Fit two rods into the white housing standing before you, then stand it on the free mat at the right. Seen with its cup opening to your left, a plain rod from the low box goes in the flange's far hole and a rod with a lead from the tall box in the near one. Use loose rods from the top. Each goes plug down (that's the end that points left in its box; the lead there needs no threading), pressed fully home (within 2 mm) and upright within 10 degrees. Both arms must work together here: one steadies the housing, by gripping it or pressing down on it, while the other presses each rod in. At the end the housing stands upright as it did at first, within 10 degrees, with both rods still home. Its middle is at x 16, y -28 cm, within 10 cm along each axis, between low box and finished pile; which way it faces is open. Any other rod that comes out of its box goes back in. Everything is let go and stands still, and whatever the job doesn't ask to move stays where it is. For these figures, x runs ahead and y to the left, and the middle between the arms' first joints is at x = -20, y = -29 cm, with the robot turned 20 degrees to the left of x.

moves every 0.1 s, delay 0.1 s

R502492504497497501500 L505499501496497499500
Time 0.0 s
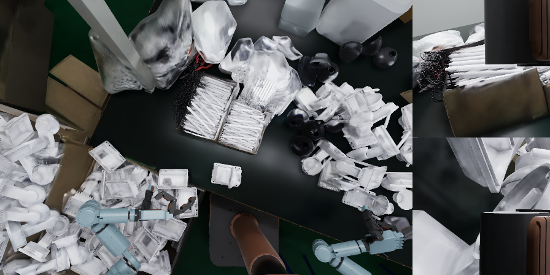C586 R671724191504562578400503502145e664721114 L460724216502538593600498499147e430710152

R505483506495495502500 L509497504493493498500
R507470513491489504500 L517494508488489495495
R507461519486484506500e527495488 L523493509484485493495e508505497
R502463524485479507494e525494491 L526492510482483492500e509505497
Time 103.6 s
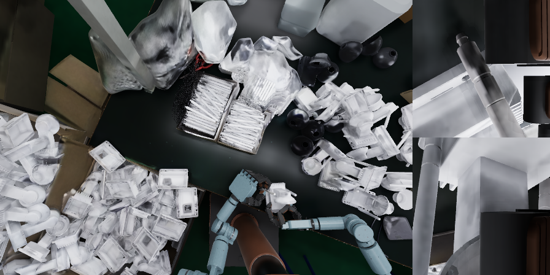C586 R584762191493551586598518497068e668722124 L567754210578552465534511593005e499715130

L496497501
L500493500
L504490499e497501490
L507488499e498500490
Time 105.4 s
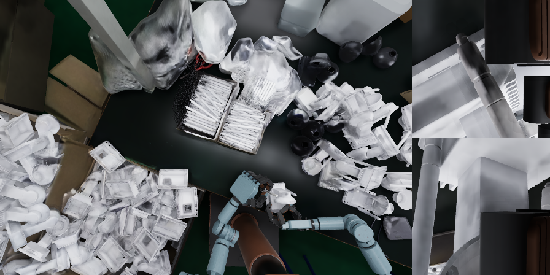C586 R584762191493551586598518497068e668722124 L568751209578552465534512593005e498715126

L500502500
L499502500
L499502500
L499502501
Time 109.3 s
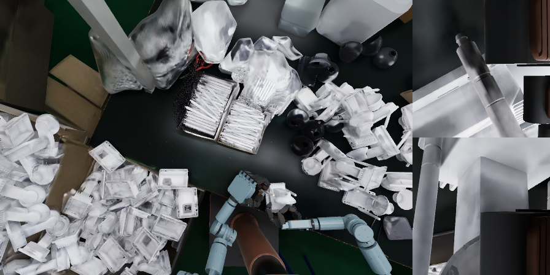C586 R584762191493551586598518497068e668722124 L566753208578554467532512594005e497715125

L501496480499495504500
L501498482499495504500
L500499490499497502500
L500499497
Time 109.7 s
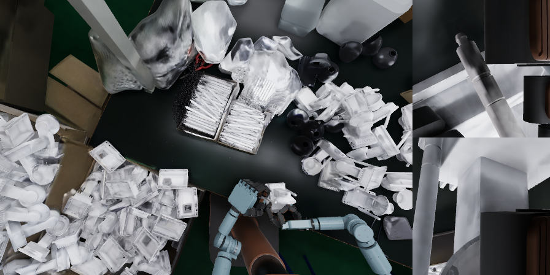C586 R584762191493551586598518497068e668722124 L566752202576558472525514596005e501712113

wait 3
L501500500
L502500500
L503500500
L503500500
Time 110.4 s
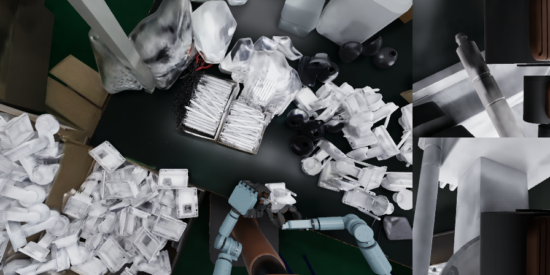C586 R584762191493551586598518497068e668722124 L566752201577558472524515596005e501712112

L502500500
L502500500e495503501
L502500500e494503501
L502500500
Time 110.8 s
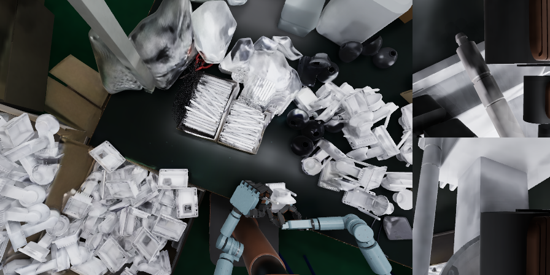C586 R584762191493551586598518497068e668722124 L568751201577558472524514596005e501712112

L503499500
L503500500
L503500500
hold
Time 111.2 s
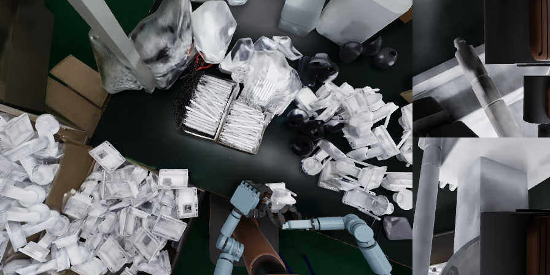C586 R584762191493551586598518497068e668722124 L568752201576558472524515596005e501712112

L501500500
L502500500
L502500500
L503500500
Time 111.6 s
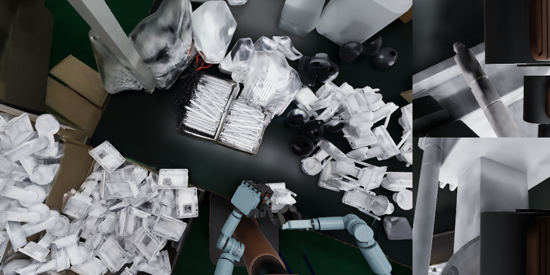C586 R584762191493551586598518497068e668722124 L569752201576558471524515596005e501712112

L502500500
L502499500
L503500500
L503500500
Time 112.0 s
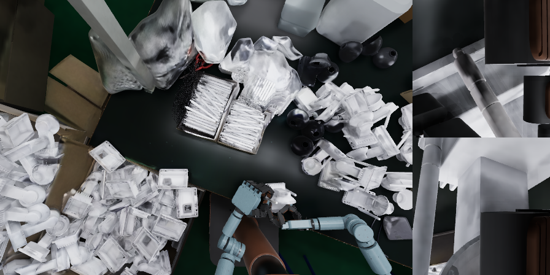C586 R584762191493551586598518497068e668722124 L570752201576558472524515596005e502711113

hold
L502500500
L502500500
L502500500
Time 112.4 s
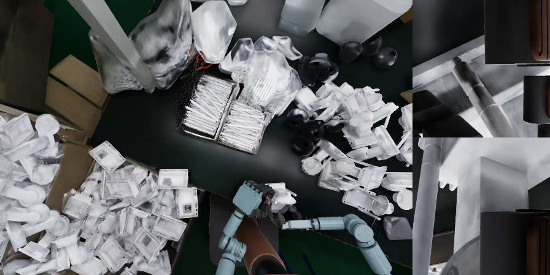C586 R584762191493551586598518497068e668722124 L571752200576558471524515596005e502711113

hold
hold
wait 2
L498497502501501500500
L497494503502501500500
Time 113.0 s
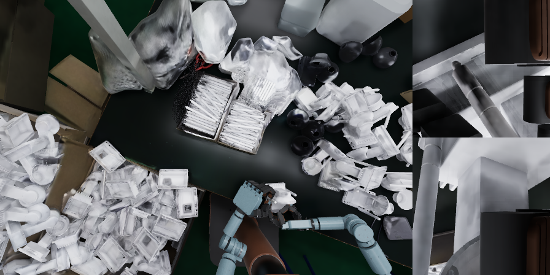C586 R584762191493551586598518497068e668722124 L571752201576558472525515596005e502711113

L497494507504502500500
L498496509504503501500
L499497511505503501500
L499498511505503500500
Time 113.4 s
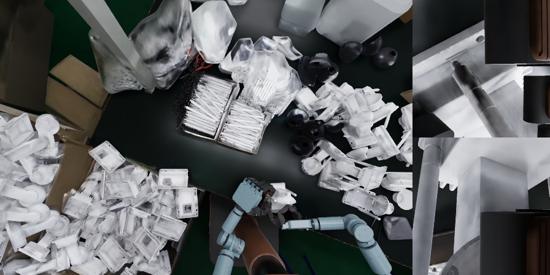C586 R584762191493551586598518497068e668722124 L570749204576559472527509596005e501713116

L500500511503502501500
L500501510502501501500
L500500508
L500500506
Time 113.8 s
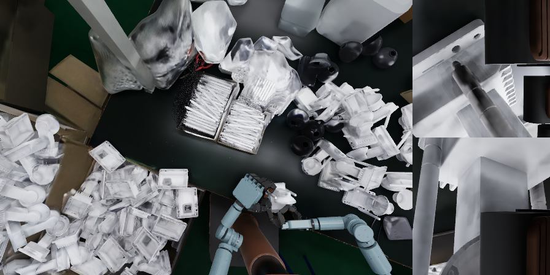C586 R584762191493551586598518497068e668722124 L571749208574561473530506595005e499714122

L500500503
hold
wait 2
L501502500
L502504500
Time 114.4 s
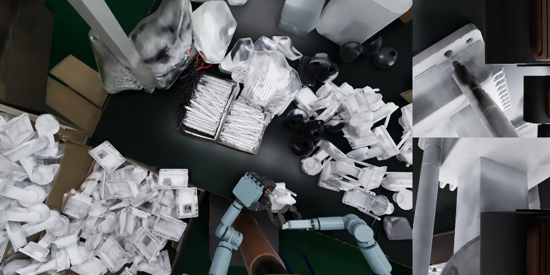C586 R584762191493551586598518497068e668722124 L571749209574561473530505595005e499714123

L502504500
L501504500
L501504500
L501503500
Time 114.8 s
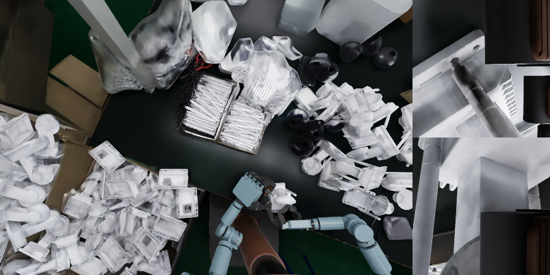C586 R584762191493551586598518497068e668722124 L571751209574562473531506595005e499714125

hold
hold
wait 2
L500501500
L500502500
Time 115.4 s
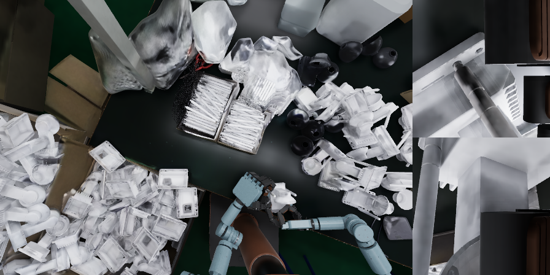C586 R584762191493551586598518497068e668722124 L571752209574562473531506595005e499714126

L501503500
L501504500
L501505501
L501505501
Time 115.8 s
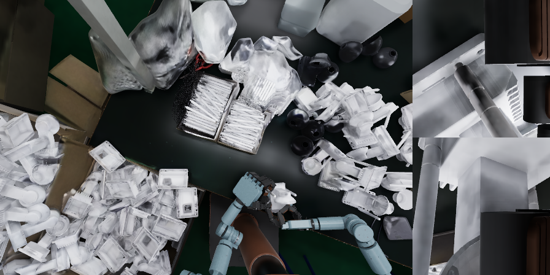C586 R584762191493551586598518497068e668722124 L571753209574561473531505595005e500714127

L501505500
L500506500
L500507500
L500507500
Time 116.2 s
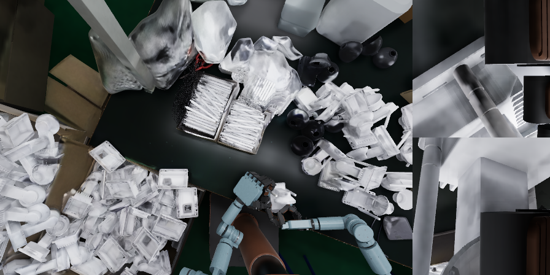C586 R584762191493551586598518497068e668722124 L572754209575561473531505595005e500714129

L500504500
hold
L499497500
L499493500
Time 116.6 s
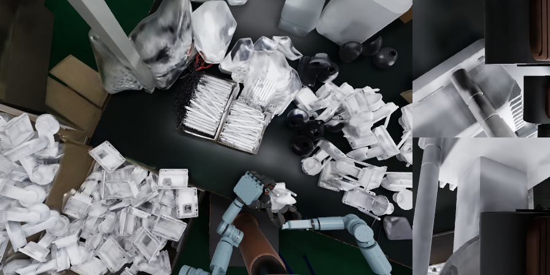C586 R584762191493551586598518497068e668722124 L572755209575561473531504595005e500714131

L500496500
hold
hold
hold
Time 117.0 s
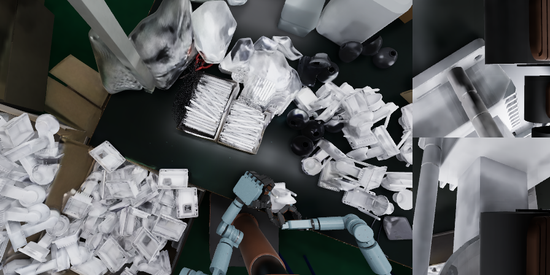C586 R584762191493551586598518497068e668722124 L572754210575561473530505595004e500714129

hold
L498500500
R500501500 L495500501
L490498503500500500508
L487497504500500500508
R501500500500500500519 L480491505501500500514
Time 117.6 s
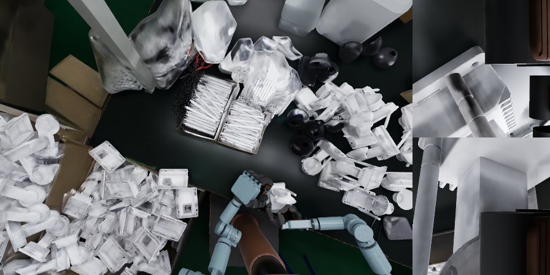C586 R584762191493550586598518497068e668722124 L570753211575561473530505595007e499715128

R502501500500500500519 L475486506501500500511
R503499496500500500531 L471476506500500501513
R505496492500500500525 L469466507500500501509
R506492486500500500518 L473466505501500501508
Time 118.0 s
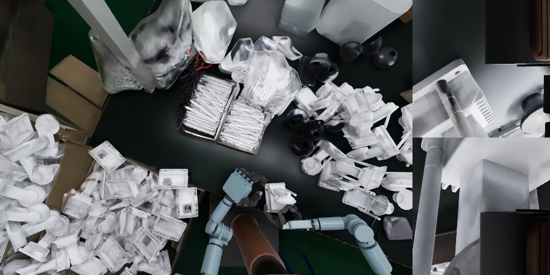C586 R585762191493550586598518497093e669722124 L560746213575560473530505595023e493717123

R506489481500500500508 L477468504501500501505
R509481475500500500505 L484477503
R513474471 L490485502
R517473476 L496493500
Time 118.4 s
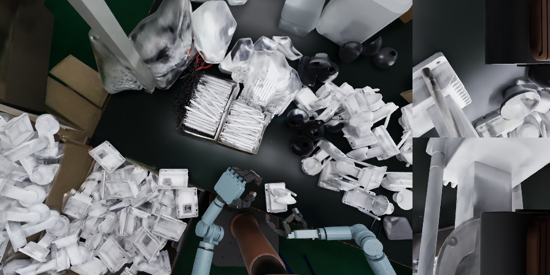C586 R588755182494551586598518496111e673720115 L550732216575561473530505595031e484720118

R519473481
R514479488
R510486493e503497490
R505494497e499499494
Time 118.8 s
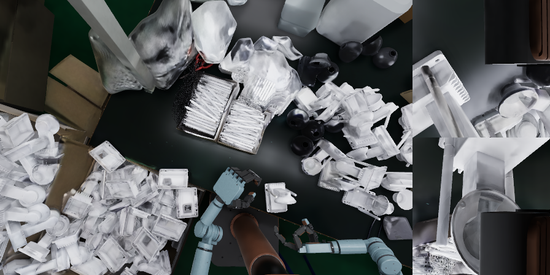C586 R594745174493551586598518497111e678718107 L549731216575561473530504595031e483720117

R501499499
hold
hold
hold
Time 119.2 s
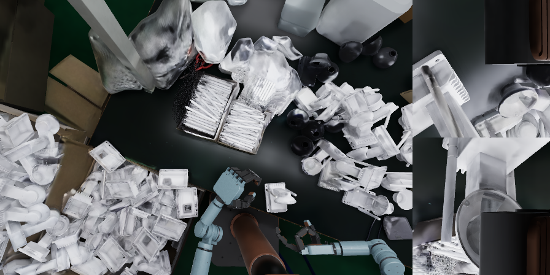C586 R595744174493551586598518497111e678718106 L549731216575561473530504595031e483720117

hold
hold
hold
hold
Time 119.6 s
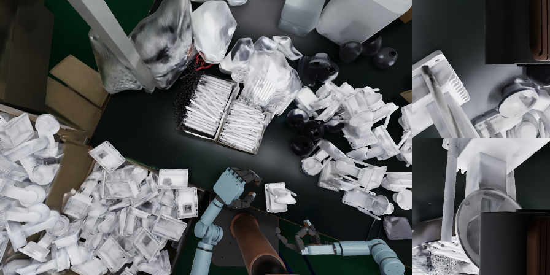C586 R595744174493551586598518497111e678718106 L549731216575561473530504595031e483720117

hold
hold
hold
hold
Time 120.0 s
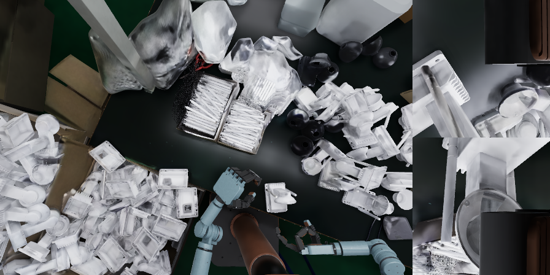C586 R595744173493551586598518497111e678718106 L549731216575561473530504595031e483720117

hold
hold
hold
hold
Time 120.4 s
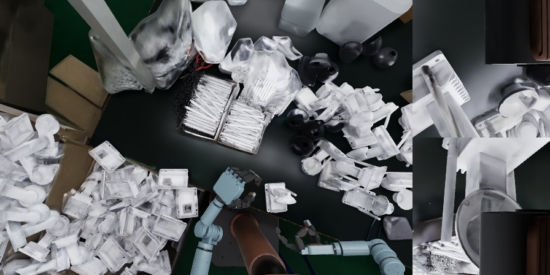C586 R595744174493551586598518497111e678718106 L549731216575561473530504595031e483720117

done
